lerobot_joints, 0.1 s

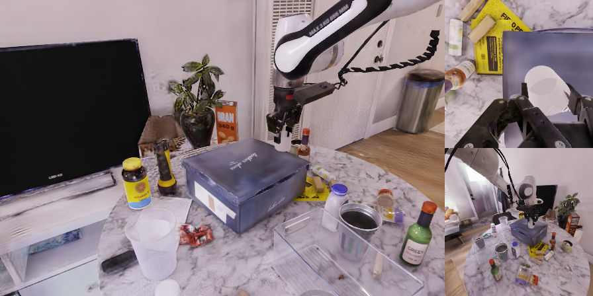R joints -1 34 -6 -92 2 129 -3, 699 -80 217, 3 -3 -100, 9 100 -3, 50. Camera 267 592 577, 65 -61 -45, -70 -71 -3
{"j1.pos": -1.3, "j2.pos": 33.6, "j3.pos": -5.8, "j4.pos": -91.7, "j5.pos": 1.8, "j6.pos": 128.5, "j7.pos": -2.8, "grip.pos": 57}

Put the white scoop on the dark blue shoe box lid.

{"j1.pos": -1.8, "j2.pos": 37.6, "j3.pos": -4.8, "j4.pos": -85.9, "j5.pos": 3.5, "j6.pos": 124.9, "j7.pos": -2.4, "grip.pos": 11}
